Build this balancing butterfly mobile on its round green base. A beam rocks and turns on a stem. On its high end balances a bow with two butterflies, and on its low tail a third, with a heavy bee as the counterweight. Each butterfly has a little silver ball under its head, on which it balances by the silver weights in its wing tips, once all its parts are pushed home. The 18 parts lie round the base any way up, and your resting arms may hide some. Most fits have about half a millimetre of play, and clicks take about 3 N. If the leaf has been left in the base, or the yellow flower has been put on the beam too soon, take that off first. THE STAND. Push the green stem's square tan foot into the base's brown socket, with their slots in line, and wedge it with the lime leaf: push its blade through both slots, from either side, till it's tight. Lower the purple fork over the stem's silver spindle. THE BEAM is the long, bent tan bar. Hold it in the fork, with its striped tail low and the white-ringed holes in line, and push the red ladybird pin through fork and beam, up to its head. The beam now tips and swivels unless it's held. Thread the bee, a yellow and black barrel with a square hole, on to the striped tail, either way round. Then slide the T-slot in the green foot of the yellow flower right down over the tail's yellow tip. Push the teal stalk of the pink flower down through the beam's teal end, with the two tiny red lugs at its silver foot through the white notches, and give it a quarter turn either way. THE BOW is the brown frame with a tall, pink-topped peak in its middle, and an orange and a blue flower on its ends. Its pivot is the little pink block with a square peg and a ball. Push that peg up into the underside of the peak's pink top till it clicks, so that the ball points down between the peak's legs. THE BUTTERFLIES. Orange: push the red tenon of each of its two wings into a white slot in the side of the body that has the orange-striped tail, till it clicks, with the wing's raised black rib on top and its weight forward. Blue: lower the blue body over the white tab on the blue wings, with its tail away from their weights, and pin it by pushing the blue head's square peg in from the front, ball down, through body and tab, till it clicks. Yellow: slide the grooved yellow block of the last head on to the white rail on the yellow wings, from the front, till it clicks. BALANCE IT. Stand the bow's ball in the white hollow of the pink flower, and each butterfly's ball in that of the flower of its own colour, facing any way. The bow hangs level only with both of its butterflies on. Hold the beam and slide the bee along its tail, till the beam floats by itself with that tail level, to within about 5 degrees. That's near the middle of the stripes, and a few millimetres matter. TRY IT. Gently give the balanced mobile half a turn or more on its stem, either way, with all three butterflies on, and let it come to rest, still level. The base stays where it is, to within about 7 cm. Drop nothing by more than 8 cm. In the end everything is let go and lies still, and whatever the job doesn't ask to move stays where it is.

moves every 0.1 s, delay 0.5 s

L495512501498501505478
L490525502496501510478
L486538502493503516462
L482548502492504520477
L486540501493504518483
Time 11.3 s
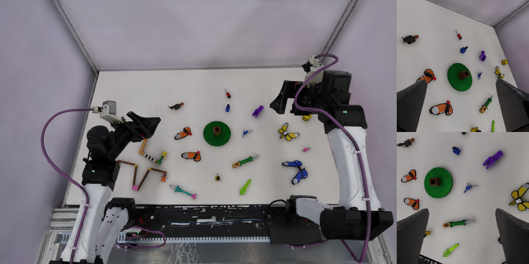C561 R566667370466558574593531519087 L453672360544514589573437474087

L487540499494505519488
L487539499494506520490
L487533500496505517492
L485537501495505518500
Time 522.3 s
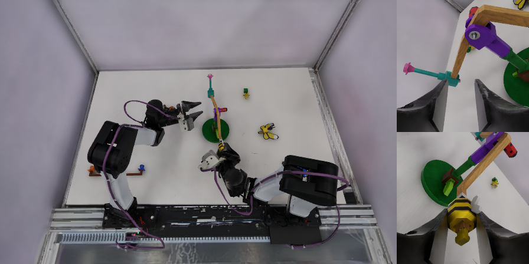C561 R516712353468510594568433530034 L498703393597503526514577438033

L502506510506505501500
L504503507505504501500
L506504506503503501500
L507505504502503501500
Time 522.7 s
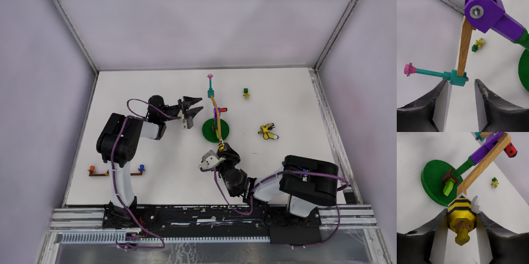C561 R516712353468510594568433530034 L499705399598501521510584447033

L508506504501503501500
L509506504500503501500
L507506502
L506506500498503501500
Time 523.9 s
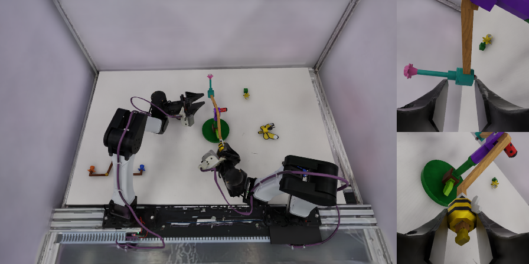C561 R516712353468510594568433530034 L501706404598500517508589455033

hold
hold
hold
hold
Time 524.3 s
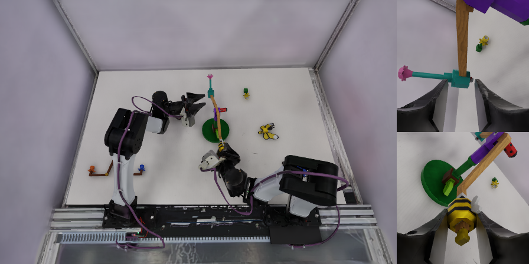C561 R516712353468510594568433530034 L502708404599501516507588453033

R500500501 L506499500
R500501502 L513499501
R500501502 L518498502501501500500
R500500503 L519499504
R500499503 L513501506
R500499504 L509503507
R499499504 L507503508499496500500
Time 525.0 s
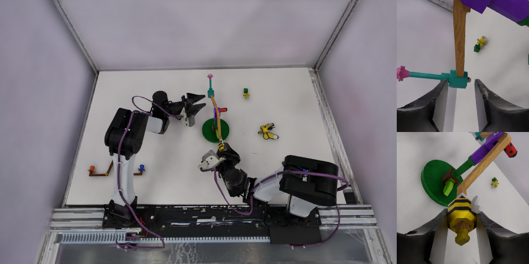C561 R516712353468510594568433530034 L504708403599501514506588453033

R499499504 L507502509500496500500
R499498504 L507502508500496500500
R499498503 L507502509500496500500
R499498503 L507501509499496500500
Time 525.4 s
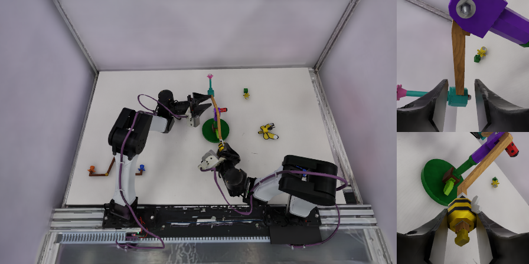C561 R516713353468510594568433530034 L509707403599501511504588454033

R499498503 L505501508499496500500
R499498503 L502501507499496500500
R500497502 L500502507499496500500
R500497501 L499502507500496500500
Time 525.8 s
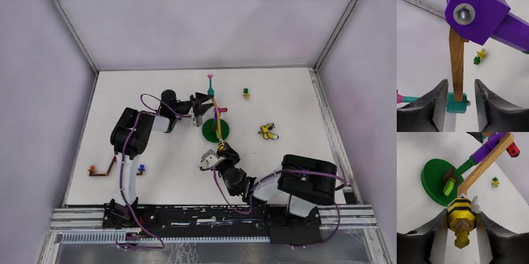C561 R516713354468511594567433530034 L512707403599501511505589454033

R500498500 L499502507500497500500
R500498500 L499502507500497500500
R500498501 L499501506
R500498500 L499500504
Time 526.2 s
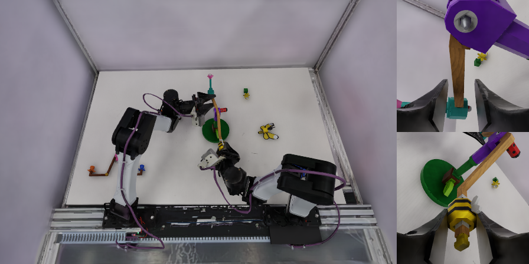C561 R516713354468511594567433530034 L513707403599501511505589454033

L499499502
hold
hold
hold
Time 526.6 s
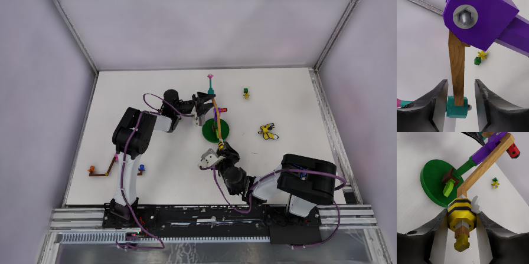C561 R516713354468511594567433531034 L513708405599501513505588454033

hold
hold
L500499500500500500467
L500499500500500500467
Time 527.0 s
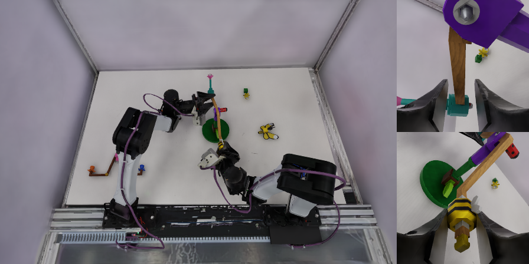C561 R515712354468510594568433530034 L513708405599501514506588454033

L500499500500500500477
L500500499500500500489
L500500499500500500489
L500500499500500500489
hold
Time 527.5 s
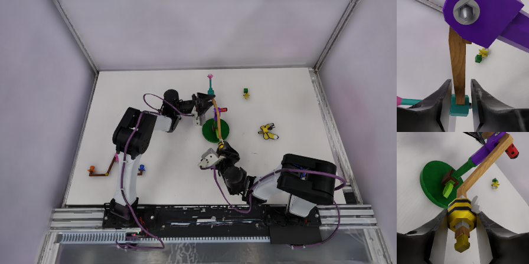C561 R515712354468510594568433530034 L513708405599501515506589454012

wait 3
R500500501
R500501502
R500501503
R500501504
R500501503
R499501503
R499501503
R499501503
R499501502
hold
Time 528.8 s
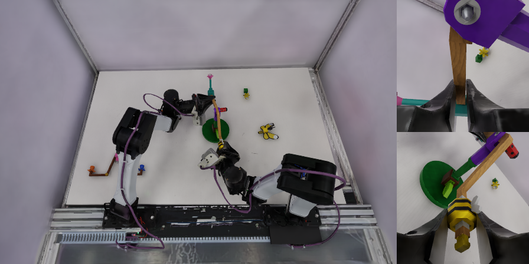C561 R516712355468510594568433530034 L513708405599501515506589454012

hold
hold
hold
hold
hold
